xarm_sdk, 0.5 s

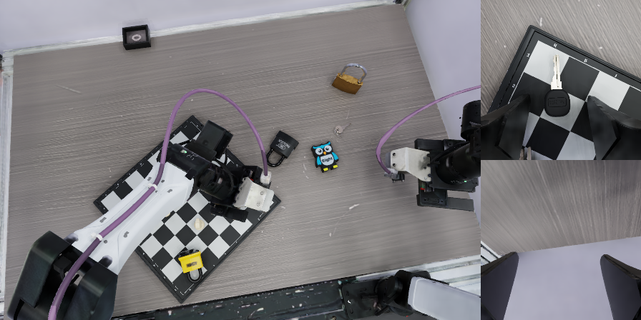R 213 -454 94, -3 -7 -100, 97 -26 -1, 86. L 249 -29 40, -37 -64 -67, -88 48 2, 58. Camera 152 0 755, 26 -4 -96, -16 -99 0
right.set_servo_cartesian([212.7, -453.6, 93.7, -179.6, 4.0, 74.8])
right.set_gripper_position(843)
left.set_servo_cartesian([249.2, -29.4, 40.4, 178.2, -47.6, -117.4])
left.set_gripper_position(568)

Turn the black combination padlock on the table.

right.set_servo_cartesian([212.9, -453.7, 93.9, -179.6, 4.0, 74.9])
right.set_gripper_position(848)
left.set_servo_cartesian([250.9, -30.2, 41.4, 178.2, -47.1, -117.5])
left.set_gripper_position(565)
